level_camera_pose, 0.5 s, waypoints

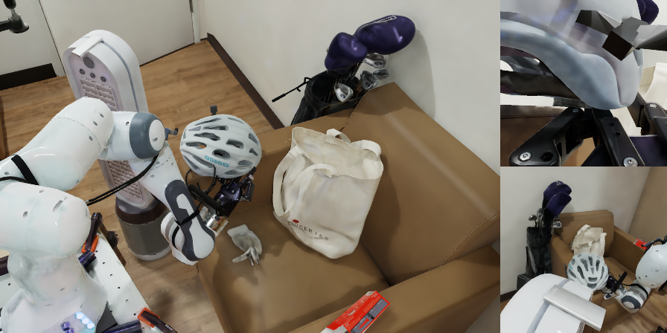R -2 1023 949, 58 -45 68, 71 -12 -69, 26. Camera 1050, 0 73 68, 100 0 0
R500756487558455568571488431026

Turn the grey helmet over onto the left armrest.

R501762488559456568571488430000
